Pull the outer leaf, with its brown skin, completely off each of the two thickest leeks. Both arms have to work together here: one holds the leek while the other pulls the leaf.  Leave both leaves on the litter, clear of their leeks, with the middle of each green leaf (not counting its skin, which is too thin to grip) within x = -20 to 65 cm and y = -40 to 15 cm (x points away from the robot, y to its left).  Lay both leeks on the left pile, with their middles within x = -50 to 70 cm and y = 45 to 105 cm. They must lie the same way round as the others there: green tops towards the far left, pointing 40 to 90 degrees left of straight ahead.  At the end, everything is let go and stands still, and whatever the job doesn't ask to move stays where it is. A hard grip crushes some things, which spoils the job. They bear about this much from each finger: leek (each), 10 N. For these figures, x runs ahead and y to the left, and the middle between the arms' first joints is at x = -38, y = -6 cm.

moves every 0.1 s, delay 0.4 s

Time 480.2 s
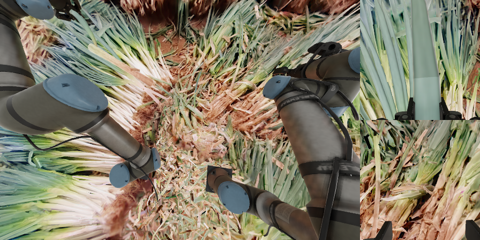C577 R631630331518588544592500462087 L353595417482587547577482562029

hold
hold
L511507505499502500500
L541529515498506501500
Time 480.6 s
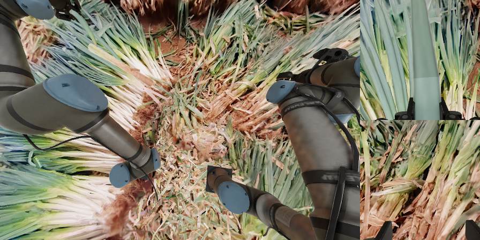C577 R632630329519588543592500461087 L353595417482587547577482562029

L587559526497513502500
L633588528497520503500
L597563517498515502500
L618576507497517502500
L650595491496521503500
L634584489496519503500
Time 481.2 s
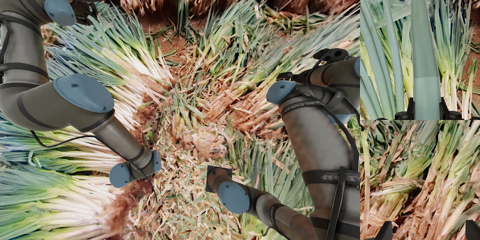C577 R632630329519588543592500461087 L380614424487588546585486551029

L633583469497520503500
L648594445497523504500
L631583448497520503500
L614573435498519504500
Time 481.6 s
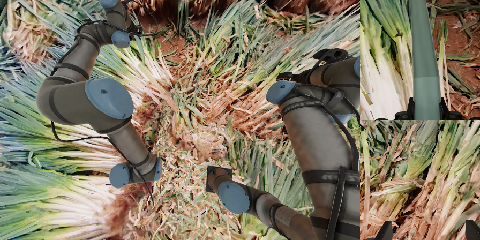C577 R632631329519588543592500461087 L429646423496590544595490529029

L609572421498520504500
L596563428498517504500
L568548435499513503500
L554540440500512502500
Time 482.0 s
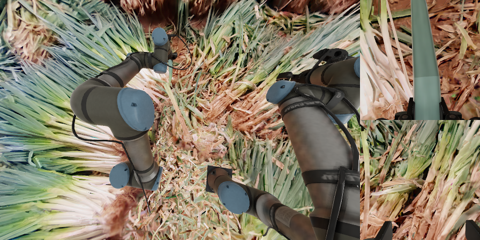C577 R632631329519588543592500461087 L470671407502591542600494508029

L554540438499513502500
L522516473499505501500
L506503493
hold
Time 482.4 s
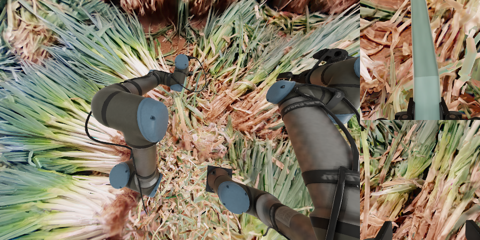C577 R632631329519588543592500461087 L504695378507592539599499485029

hold
hold
L501500501
L500501501
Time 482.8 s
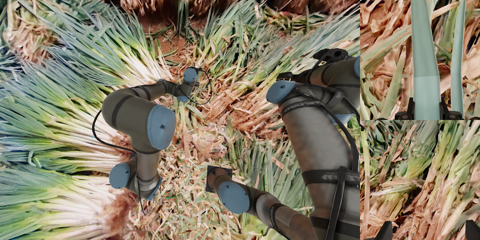C577 R632631329519588543592500461087 L509699371507592538598500481029

L500502500
L500503500
L500504499
L500505499
L500504500
L500504499
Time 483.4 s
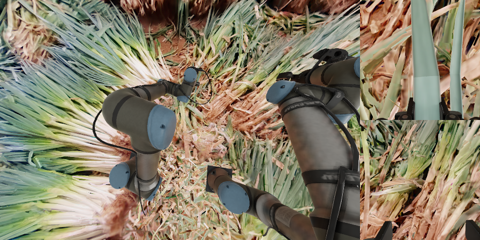C577 R632631329519588543592500461087 L509699372508592538598500481029

L500503500
L500503500
L500504500
L500504500
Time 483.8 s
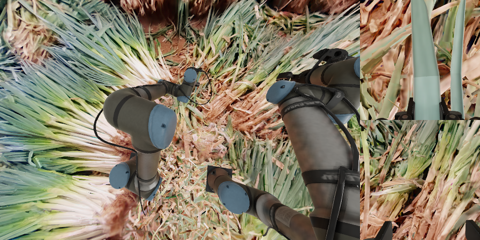C577 R632631329519588543592500461087 L509701372507592538598500481029

L500504500
L500503500
L500503500
L500503500
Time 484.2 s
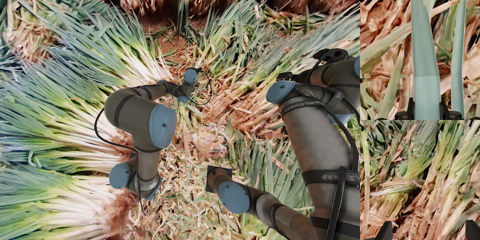C577 R632631329519588543592500461087 L509702372507592538598500481029

L500503500
hold
hold
hold
